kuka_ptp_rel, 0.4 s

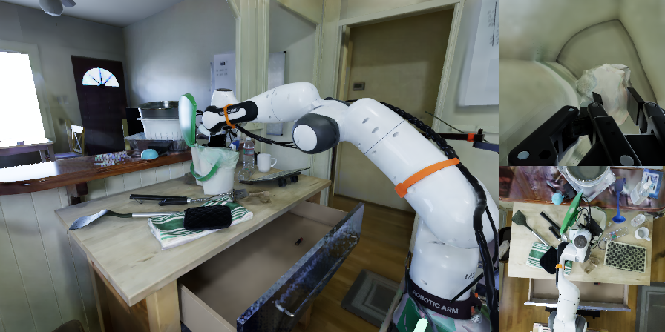R joints 7 50 -17 -52 9 120 -142, 858 -53 125, 33 -10 -94, -67 -73 -16, 31. Camera -3 635 403, 66 -71 -26, -73 -68 0

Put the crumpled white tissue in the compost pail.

PTP_REL {A1 -0.28, A2 1.30, A3 0.40, A4 -0.08, A5 -0.31, A6 0.24, A7 -1.01}
GRIP(0.3)
